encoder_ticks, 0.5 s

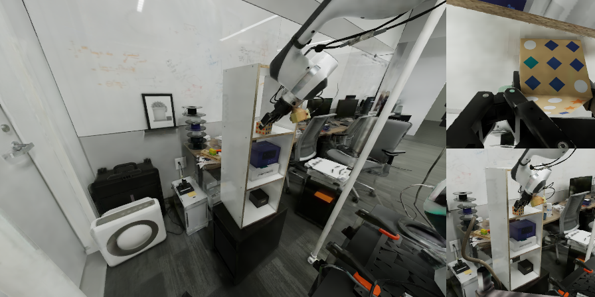R joints -122 -18 122 -127 76 164 -74, 651 -26 36, 59 8 -81, -16 99 -3, 58. Camera 170 517 215, 78 -49 -40, -52 -85 3
661,1841,3438,602,2910,3916,1211,58

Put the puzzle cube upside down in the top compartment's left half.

659,1834,3450,621,2928,3915,1197,39
